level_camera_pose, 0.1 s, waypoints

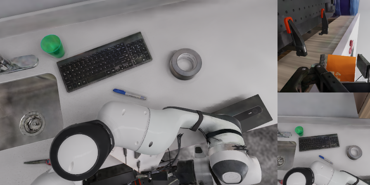R 28 737 -93, -92 38 -8, -38 -93 -3, 55. Camera 758, 0 97 26, 100 0 0
R507684227408538492462407497055

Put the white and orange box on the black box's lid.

R507681227408538492463407497017
